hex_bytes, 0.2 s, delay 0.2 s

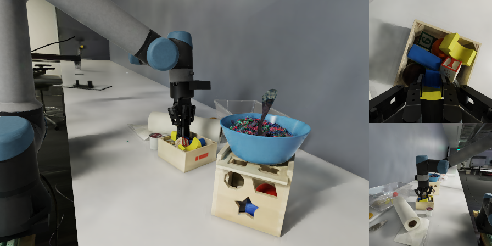R 11 269 737, 9 97 -21, -52 -13 -84, 26. Camera 350, 2 31 95, 100 -5 0

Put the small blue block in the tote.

9476B76BA83C831761F53
